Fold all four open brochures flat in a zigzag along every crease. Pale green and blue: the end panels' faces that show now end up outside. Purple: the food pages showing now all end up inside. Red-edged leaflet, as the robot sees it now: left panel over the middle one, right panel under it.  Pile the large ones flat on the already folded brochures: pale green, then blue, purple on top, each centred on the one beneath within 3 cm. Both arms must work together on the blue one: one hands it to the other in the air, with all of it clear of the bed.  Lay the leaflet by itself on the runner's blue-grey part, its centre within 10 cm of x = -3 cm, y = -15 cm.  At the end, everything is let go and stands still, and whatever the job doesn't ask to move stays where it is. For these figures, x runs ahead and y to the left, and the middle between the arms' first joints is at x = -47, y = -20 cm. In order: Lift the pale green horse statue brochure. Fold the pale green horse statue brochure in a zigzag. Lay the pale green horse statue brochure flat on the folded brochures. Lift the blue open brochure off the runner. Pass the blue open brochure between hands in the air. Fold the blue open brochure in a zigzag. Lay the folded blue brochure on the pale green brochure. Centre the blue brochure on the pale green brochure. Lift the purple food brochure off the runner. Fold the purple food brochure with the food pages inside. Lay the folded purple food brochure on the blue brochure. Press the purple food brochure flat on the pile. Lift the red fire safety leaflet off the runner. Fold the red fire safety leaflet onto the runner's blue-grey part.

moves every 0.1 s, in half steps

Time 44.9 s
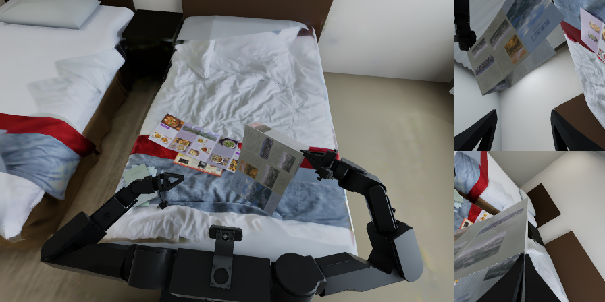C555 R563662364417503556532420551002e642697286 L464717368597502524484579560056e366713300

R372460454483462510499e479500607 L469492482549520513500
R372456454483462510499e471492614 L469490482551520509506
R368456452483460508499 L469490486551518508505
R373460450482462505499 L473490486551518503506
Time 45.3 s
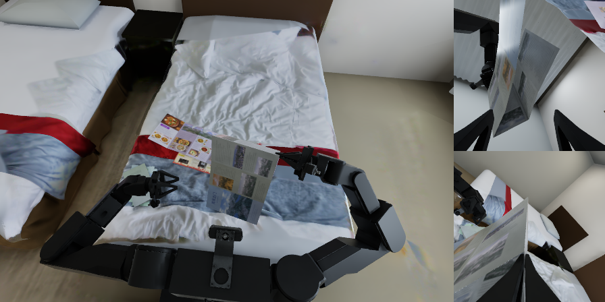C555 R539653355406502533523432570002e637695306 L459714360600503505494548588062e366715299

R379460452483464503499 L480488487551520499500
R394470457486470502499 L484484493544518495505
R409472464488474501499 L485478500540512494500
R432484470492478499499 L488484503530508496500
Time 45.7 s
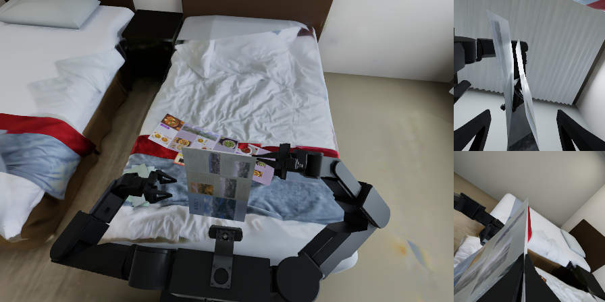C555 R521647348401502514510441580002e629690322 L457712355600500490509520598068e368721301

R446486478494484499499e461486553 L491488505521504496500
R469490491496492500499e476496533 L496492509512500499500
R484494493 L497494512
R495494496 L497494512
